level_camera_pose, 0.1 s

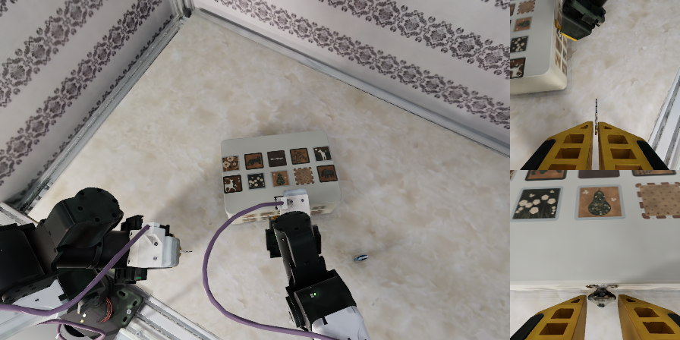R 68 673 134, -8 75 66, 99 0 12, 23. L -137 583 59, 71 70 3, 3 1 -100, 1. Camera 752, 1 94 34, 100 -1 0
R517668284492575566599500512023 L466646265571570503503501400001

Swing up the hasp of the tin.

R518672280494589546599500512020 L466646265571570503503501400000
